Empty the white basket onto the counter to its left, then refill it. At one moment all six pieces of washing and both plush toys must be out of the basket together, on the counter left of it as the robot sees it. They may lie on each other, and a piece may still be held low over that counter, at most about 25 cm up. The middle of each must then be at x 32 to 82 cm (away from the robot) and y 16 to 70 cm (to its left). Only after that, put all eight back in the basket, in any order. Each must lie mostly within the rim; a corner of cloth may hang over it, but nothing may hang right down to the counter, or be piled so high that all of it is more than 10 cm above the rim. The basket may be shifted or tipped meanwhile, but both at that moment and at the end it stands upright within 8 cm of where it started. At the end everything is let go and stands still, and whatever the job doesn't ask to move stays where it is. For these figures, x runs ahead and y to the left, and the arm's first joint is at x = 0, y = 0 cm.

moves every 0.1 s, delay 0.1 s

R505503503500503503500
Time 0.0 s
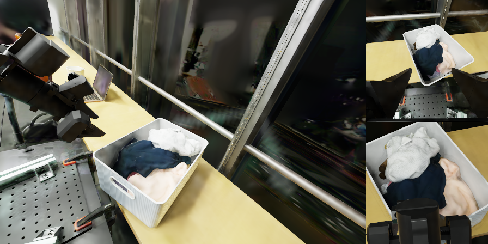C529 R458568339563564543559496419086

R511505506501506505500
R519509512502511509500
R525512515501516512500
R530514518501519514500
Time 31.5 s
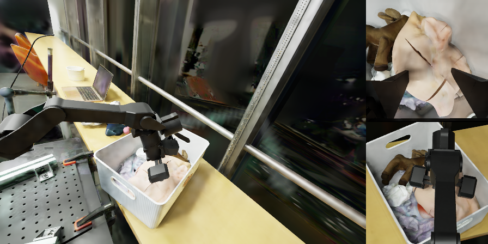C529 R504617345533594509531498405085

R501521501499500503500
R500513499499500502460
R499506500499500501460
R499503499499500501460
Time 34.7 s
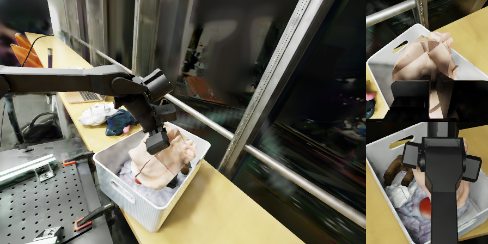C529 R505576349562574526532506405002

R499445502507500487499
R499457500505500490498
R499469500504501492498
R500483499502501496498
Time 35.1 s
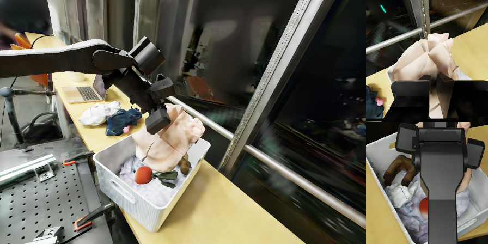C529 R505560351571564531533508406002

R500491498
R500494497
R501495497
R501496497
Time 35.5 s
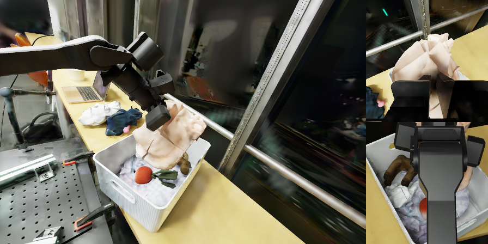C529 R505559351571563531533508406002

R500495498
R500496499
R500497499
hold
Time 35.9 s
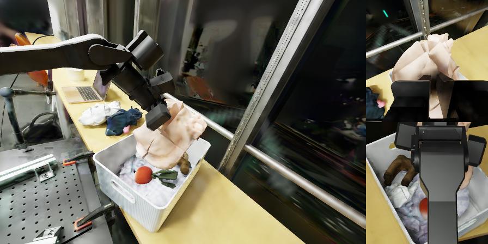C529 R505558351572562531533508406002

hold
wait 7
R493500507501499500499
R485499515502498500499
R472500527503496502499
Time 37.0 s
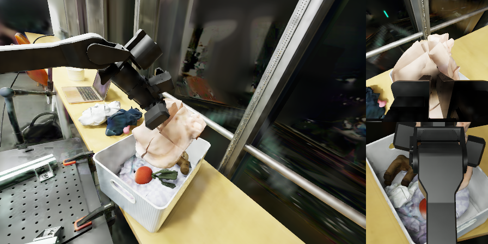C529 R503558353572562532534510406002

R464499535504495502499
R458499540504494503499
R457499541504494503499
R456499541504494503499
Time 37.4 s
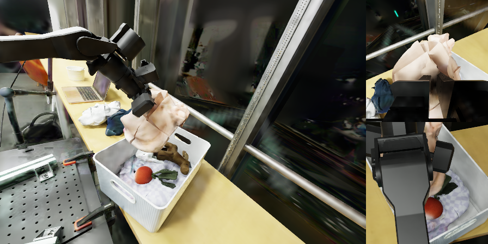C529 R487557369567562541541516410002

R456499542505494502499
R456499542505494502499
R456499542505494503499
R456502542503494503499
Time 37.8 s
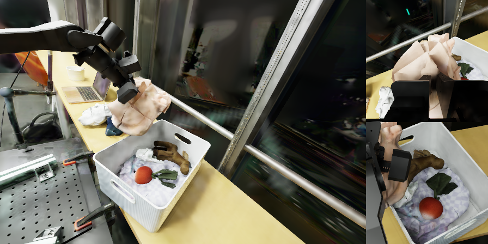C529 R469556386561561550547523415002

R457506541502494503499
R459519537499495505499
R463527533497495506499
R473538525493497507499
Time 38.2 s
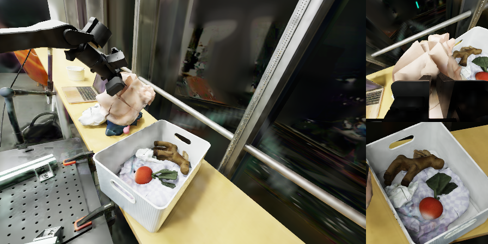C529 R452563402553564555552526419002

R480545518490498508499
R488549509488499508499
R492552505487499507499
R496553501486499507499
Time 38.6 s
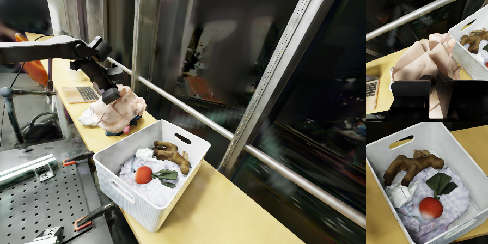C529 R446581406545577545551519416002

R497554499485500507499
R499553498486500507499
R499552498486500507499
R499546499488500506499
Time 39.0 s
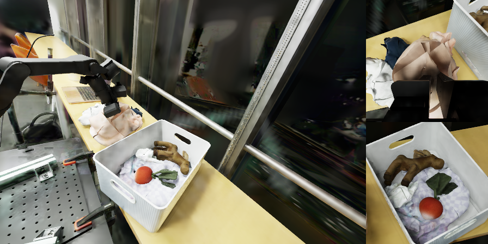C529 R445602405537588529550507414002

R500542499489500505499
R500536500492500504499
R501532500494500504499
R502528500495500503499
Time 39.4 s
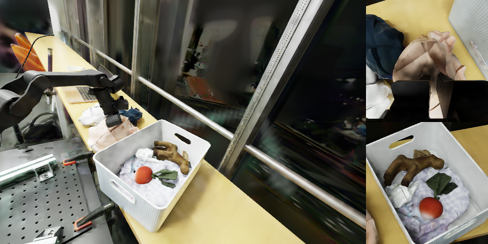C529 R445617404531593518550499413002

R503525501496500502499
R501516501498500501540
R499509500499500501540
R499505498498500501540
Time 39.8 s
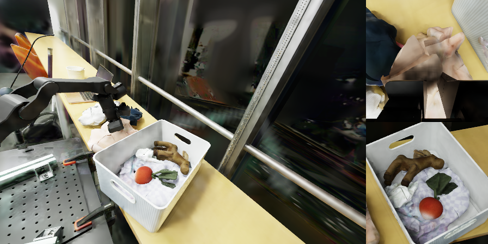C529 R445623404530594515550498413032

R499501500499500500523
R499503500499500500507
R500503500
hold
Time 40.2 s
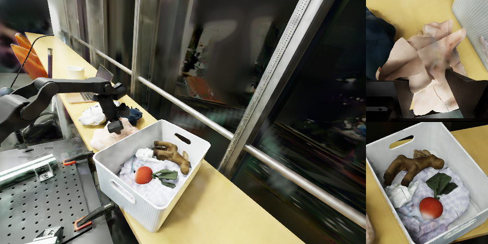C529 R445622404530594515550498413053

hold
hold
hold
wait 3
R497490498501500500500
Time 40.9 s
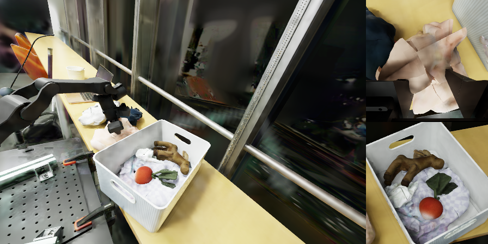C529 R445623404530594514550497413053

R495480497503500499500
R493469496504500498500
R492461496506500498500
R493458493506500497500
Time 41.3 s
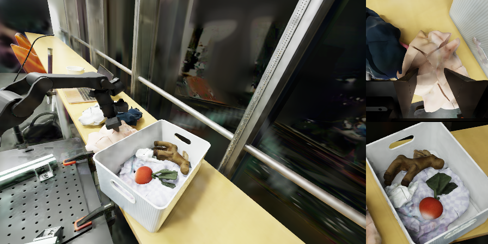C529 R443613403532593518550500413053

R496458491505500497500
R504460483504501499532
R513460476504502499532
R527467465502503500518
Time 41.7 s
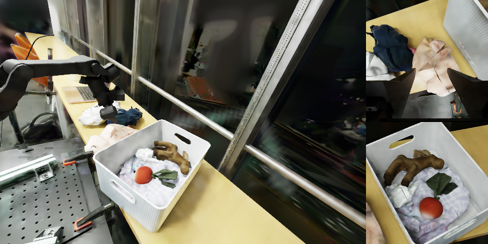C529 R444597397534591524548505413088

R534472458500503501500
R540482452499504502500
R540488452499503502500
R541494452499503502500
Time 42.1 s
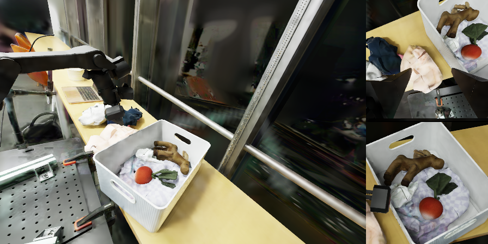C529 R459589379533592521544505410086

R540497451499503502500
R540499451498504502500
R541501451498504502500
R539506454498504503500
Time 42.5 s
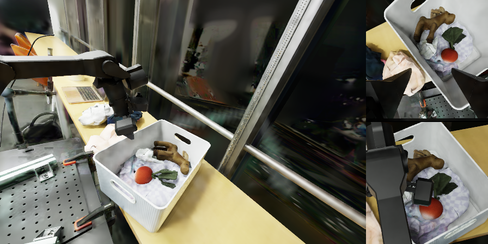C529 R475589359530594517539504408086

R536514457497503504500
R526517468497502505500
R518516478497502504500
R508509490
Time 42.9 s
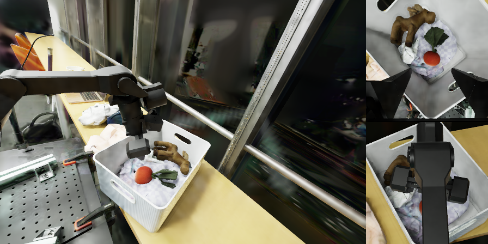C529 R486595345524596513535503407086

R503502497
hold
R501497500
R500498500
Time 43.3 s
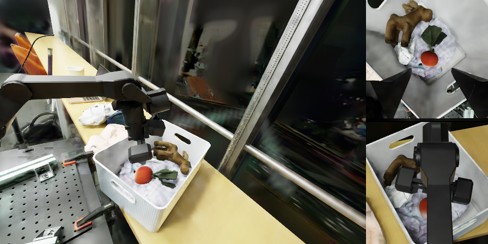C529 R486596344524596512535503406086

R500498499
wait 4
R502510501499500502500
R502520502498500504500
R503533503496500506500
R503540503496500507500
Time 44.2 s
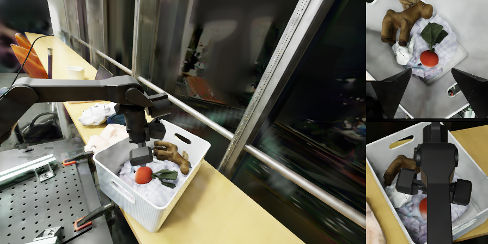C529 R487603345520598510535502406086

R503536502497500506500
R503529502497500504500
R502524502498500503500
R502525501498500503500
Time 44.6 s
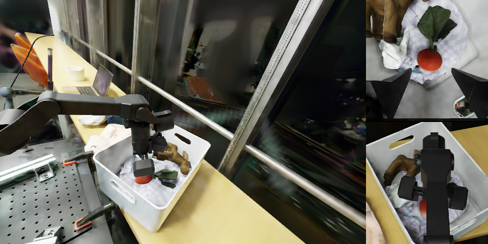C529 R487616345513599506535501406086

R502525501499500503500
R502524501499500503500
R502522501499500502500
R501521500498500502500
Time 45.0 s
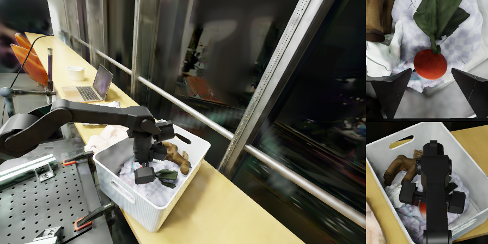C529 R488625346509599504535501406086

R501512500499500501460
R500504500500500501460
R500500499500500500460
R500500500500500500460
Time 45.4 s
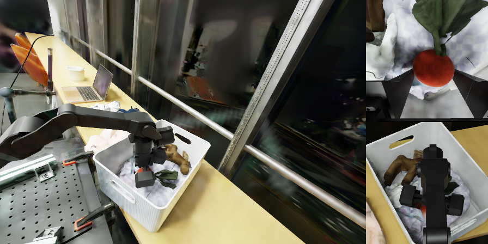C529 R488628346508600503535500406070

R500500500500500500460
R500500500500500500460
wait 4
R500492500
R500485500500500499490
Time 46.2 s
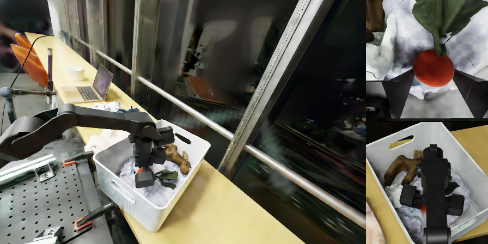C529 R488628346508600503535500406070

R500481500501500498490
R499481501
R500482500502500498490
R500480500502500497490
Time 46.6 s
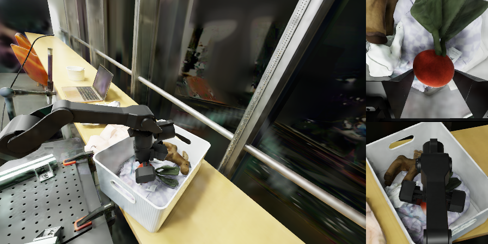C529 R488620346510599504535501406070

R500474501503500494490
R501465501505500491490
R501454501507500489490
R501448501508500487490
